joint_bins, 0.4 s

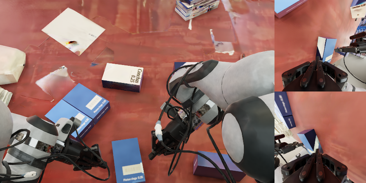R joints 12 18 -2 -137 50 116 -30, 352 -87 55, -42 62 -66, -17 -77 -61, 0. L joints -19 2 3 -159 -85 136 45, 315 75 57, -3 -71 -70, 29 -68 68, 0. Camera -13 -47 953, 58 2 -82, 3 -100 0

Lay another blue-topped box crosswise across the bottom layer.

131 136 133 131 136 134 125 0 126 142 121 137 115 131 134 0
